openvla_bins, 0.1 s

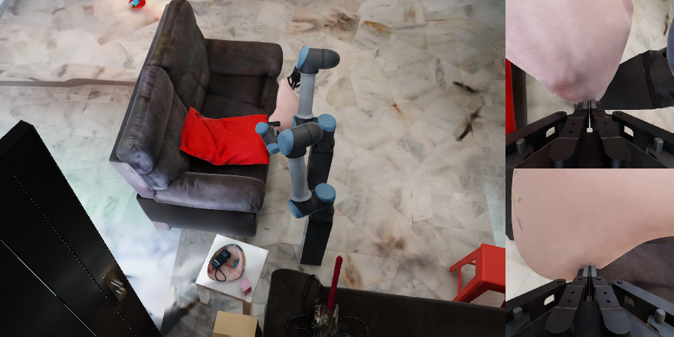R 266 -541 3286, -34 87 35, -94 -32 -13, 1. L 186 -177 3024, 47 20 86, 88 -5 -47, 1. Camera 3057, 0 -57 -82

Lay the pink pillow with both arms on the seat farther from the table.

126 117 131 129 131 127 0 126 117 131 128 130 126 0
